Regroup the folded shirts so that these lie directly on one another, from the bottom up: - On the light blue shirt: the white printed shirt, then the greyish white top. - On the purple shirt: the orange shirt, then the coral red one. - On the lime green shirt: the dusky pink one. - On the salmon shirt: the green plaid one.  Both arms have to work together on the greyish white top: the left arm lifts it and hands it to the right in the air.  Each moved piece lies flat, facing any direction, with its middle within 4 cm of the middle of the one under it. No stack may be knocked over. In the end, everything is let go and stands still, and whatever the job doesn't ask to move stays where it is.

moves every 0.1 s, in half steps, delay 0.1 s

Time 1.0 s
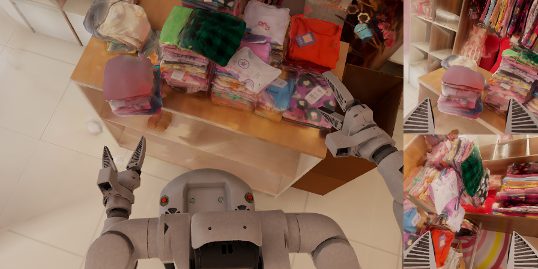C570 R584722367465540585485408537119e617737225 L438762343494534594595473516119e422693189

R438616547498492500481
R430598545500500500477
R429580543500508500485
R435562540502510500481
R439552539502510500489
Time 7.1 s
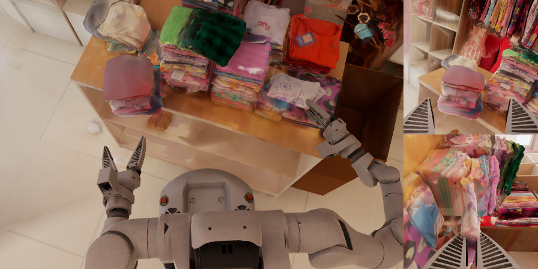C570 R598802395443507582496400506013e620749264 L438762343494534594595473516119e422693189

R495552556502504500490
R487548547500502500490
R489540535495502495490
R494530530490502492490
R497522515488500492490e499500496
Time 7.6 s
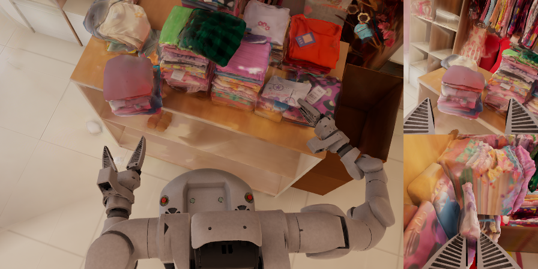C570 R596816403444513582493401511014e612756278 L438762343494534594595473516119e422693189

R499514506488500492490
R496506499486500493514
R499498494486500491500
R501492494484500489519
R500492492481500487509
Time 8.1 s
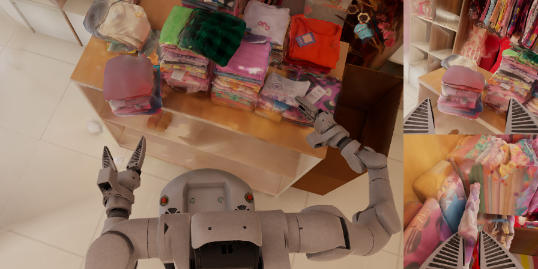C570 R596818406447527580485404523026e615754274 L438762343494534594595473516119e422693189

R500494490484498489519
R500496490485498489516
R514496477491500494509
R525496460
R535490442
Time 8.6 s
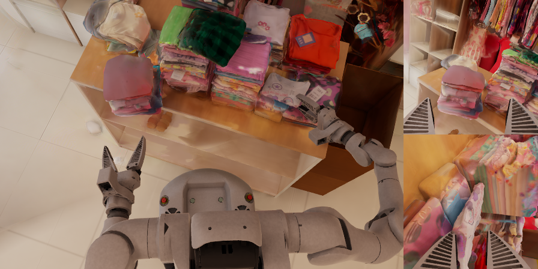C570 R598816403449540576477408533047e621748267 L438762343494534594595473516119e422693189

R536472436
R530456439
R521444445
R511458455
R504480460
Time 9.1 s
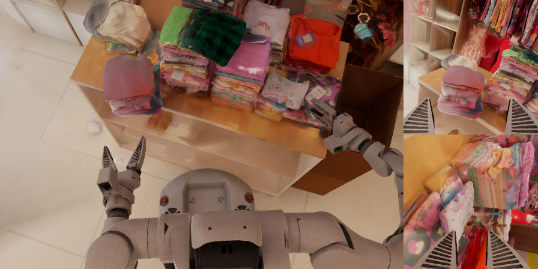C570 R607803392450539577478408532048e627739257 L438762343494534594595473516119e422693189

R500492478
R496500489
R497500496
hold
R498496500
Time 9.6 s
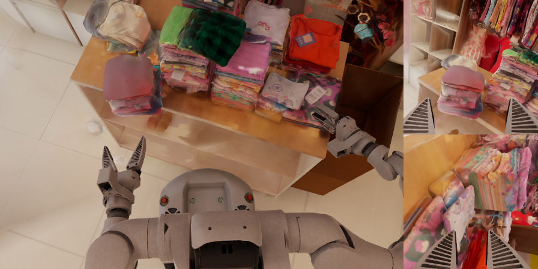C570 R607801388449541576477409534048e629736253 L438762343494534594595473516119e422693189

hold
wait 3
R491488496
R484476493
R472460483
R460444475
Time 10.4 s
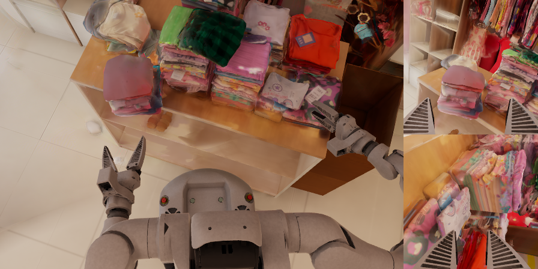C570 R604794388449540576477408533048e629735249 L438762343494534594595473516119e422693189

R444428464
R437418460
R424408466
R415404474498498500500
R405406495
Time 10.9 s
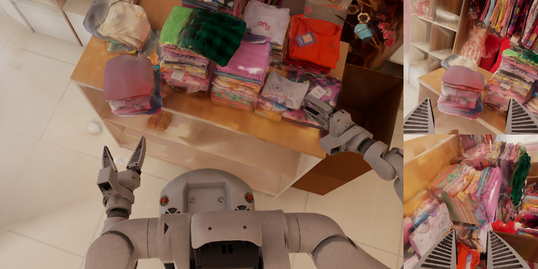C570 R589772382449540576477409533048e628731238 L438762343494534594595473516119e422693189

R399414514500496500500
R395424538500494500500
R393430556502492500500
R389436567502490500500
R388440574502490500500e537456621
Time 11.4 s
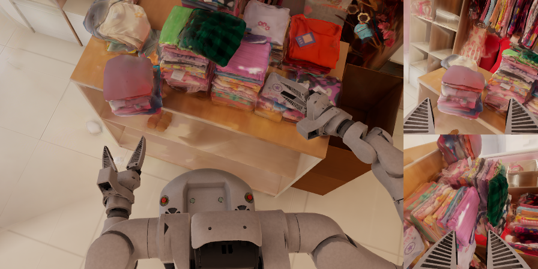C570 R561752391444541572476409533048e632725249 L438762343494534594595473516119e422693189

R398446572504490497505e529446621
R405452564504492497505
R430456555504494497500
R446466544504496497500
R464478532
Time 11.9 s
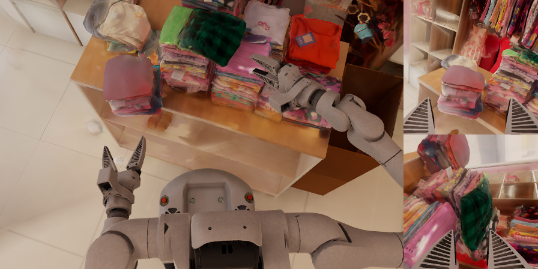C570 R540743404440541569474409532052e637715271 L438762343494534594595473516119e422693189

R473478526502498500500
R479454529506498501500
R484440532510498500500
R492458522508500500500
R499468515506500501500
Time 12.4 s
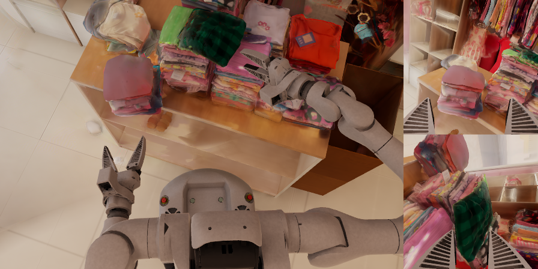C570 R534742408439542567473409532052e636714280 L438762343494534594595473516119e422693189

R501490506
R503496504
R503496504
R503496504
R503498504
hold
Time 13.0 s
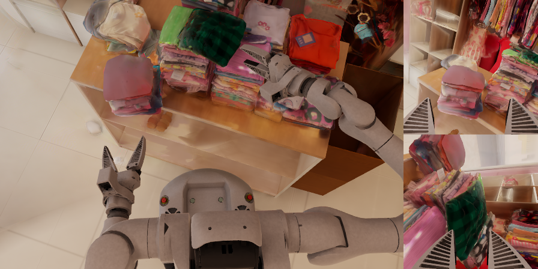C570 R534739409439541568473409530052e636715281 L438762343494534594595473516119e422693189

hold
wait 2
R495514503507500505500
R491528508512500510500
R486554509518500517500
R484564513523500522500e470610471
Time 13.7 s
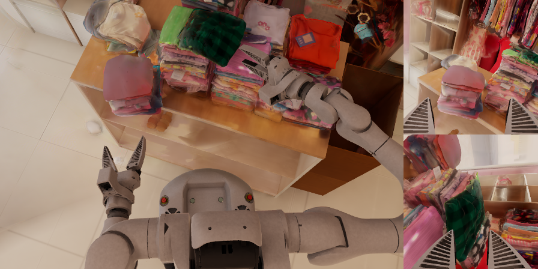C570 R533744410436533570478406525052e635719280 L438762343494534594595473516119e422693189

R481542526524502518500e449646480
R468524533521502522500
R462500544513500516500
R460490553507500507500
R465478550507500503500
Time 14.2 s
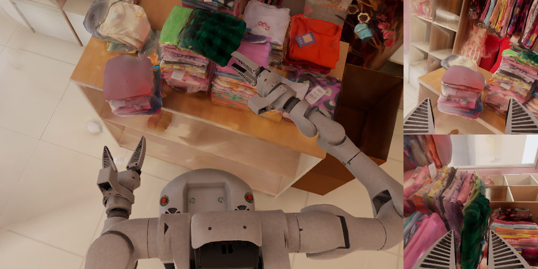C570 R526756416434515573491401511052e626742278 L438762343494534594595473516119e422693189

R471482540
R486490521
R495492507
R500496502502500500460
R500496500500500498460
